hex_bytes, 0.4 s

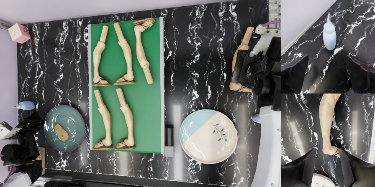R 216 621 60, 3 92 39, 99 1 -10, 47. L -652 649 -119, -58 30 76, 80 2 60, 76. Camera 705, -20 98 -1, 98 20 0

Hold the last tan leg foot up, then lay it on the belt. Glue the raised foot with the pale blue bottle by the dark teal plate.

78180893C7FD7F58087887DE7F896880E8057FD211
